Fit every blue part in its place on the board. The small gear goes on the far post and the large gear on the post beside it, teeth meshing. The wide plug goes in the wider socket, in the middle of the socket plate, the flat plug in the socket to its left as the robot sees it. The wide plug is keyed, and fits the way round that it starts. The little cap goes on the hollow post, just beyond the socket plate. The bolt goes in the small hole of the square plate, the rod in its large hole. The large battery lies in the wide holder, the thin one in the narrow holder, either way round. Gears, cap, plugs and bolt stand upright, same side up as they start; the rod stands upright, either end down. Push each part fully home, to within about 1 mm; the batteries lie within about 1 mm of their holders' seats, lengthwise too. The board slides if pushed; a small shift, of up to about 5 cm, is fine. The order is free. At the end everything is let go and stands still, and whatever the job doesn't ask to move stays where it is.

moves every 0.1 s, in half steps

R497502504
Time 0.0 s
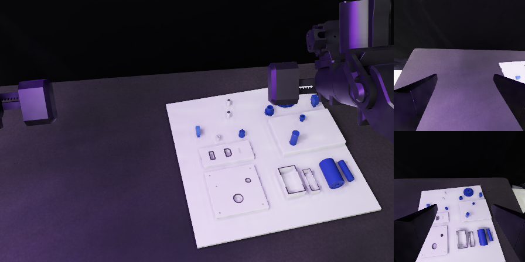C551 R548616374492564576600502510085 L422614360491562578599500512087

R490506513494498501500
R479512523488498502500
R465518536483496504500
R454528544479496503500
R442540553475496503500
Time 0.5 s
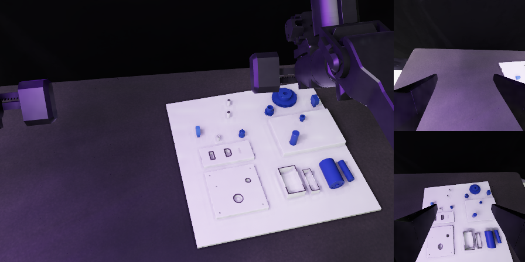C551 R540621382489574567599505512085 L422614360491562578599500512087

R434550555472496500500
R426560554470496500500
R420570550468496498500
R415580545468496498500
R414588537468496496500
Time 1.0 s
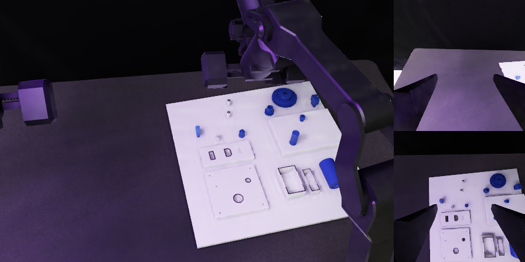C551 R520639394488589544599506513085 L422614360491562578599500512087

R416594527471496492500
R421594515473498492500
R428590508475498490500
R439580502479498491500
R450568497483498494500
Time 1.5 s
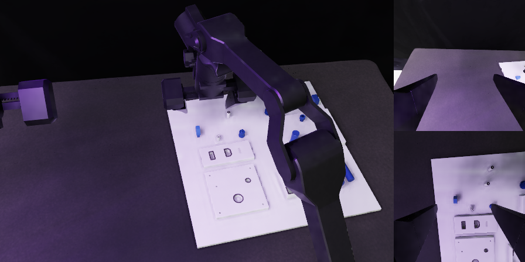C551 R503662396495597523599502514085 L422614360491562578599500512087

R464552495489498494500
R478530497494500497500
R490510499
hold
hold
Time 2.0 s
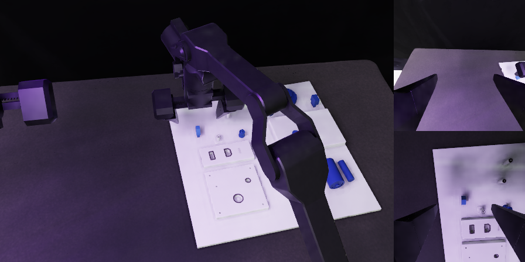C551 R499668395497598519599500514085 L422614360491562578599500512087

hold
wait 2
R500508502498498500460
R500518502498498500460
R497524504498498500460
R500526502498498500481
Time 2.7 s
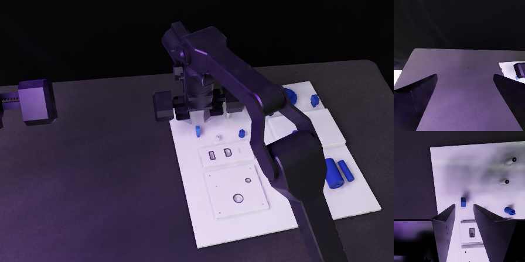C551 R499671396497598518599500515028 L422614360491562578599500512087

R498518502
R500518502
R500518502
R500516500
R500514500
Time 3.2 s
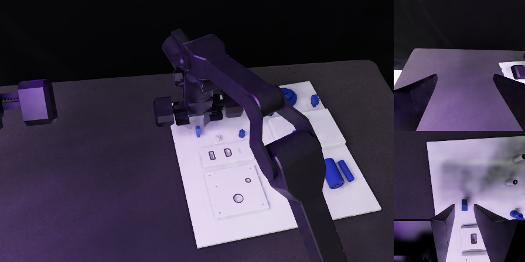C551 R499675396497598518599500515029 L422614360491562578599500512087

R500514500
R500510500
R500506502
R500506502
R500504500500498500471
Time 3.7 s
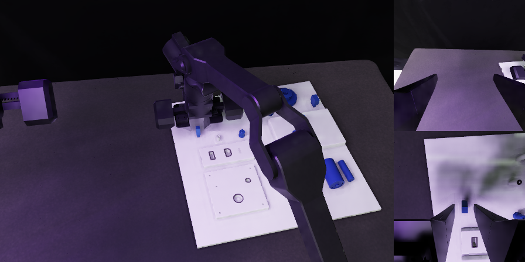C551 R499677396497598518599500515023 L422614360491562578599500512087

R500502500500500500471
R500502500500500500484
R500500500500500500494
R500500500500500500494
R500500500500500500494
R500490498
R501478496
